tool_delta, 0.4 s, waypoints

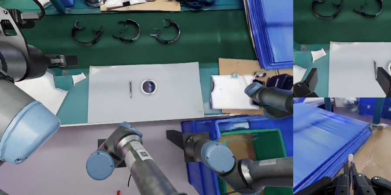R 886 615 241, 70 38 61, 65 0 -76, 5. L -261 386 188, -3 89 46, 100 0 7, 88. Camera 789, 3 98 18, 100 -3 0

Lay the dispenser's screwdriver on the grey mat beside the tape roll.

R527500489500500500495 L500500500500500500499
